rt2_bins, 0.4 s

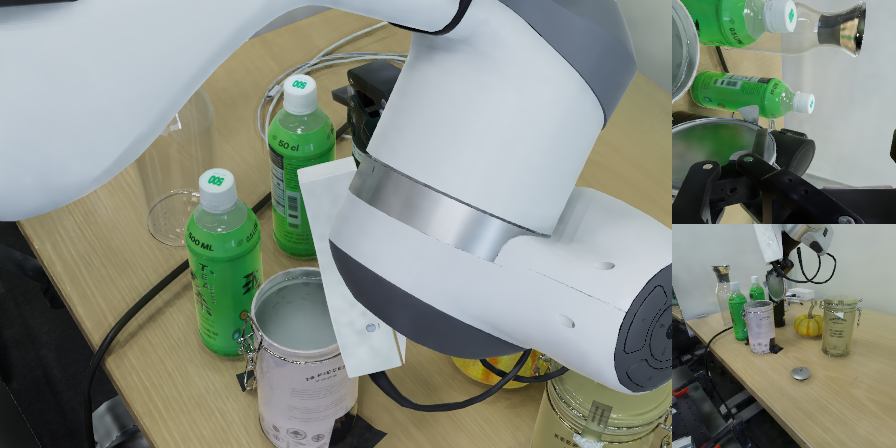R 456 46 276, 12 90 -42, 5 42 91, 88. Camera 121 -404 788, 40 56 -73, 82 -58 0

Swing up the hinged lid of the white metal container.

0 120 92 163 128 128 128 0
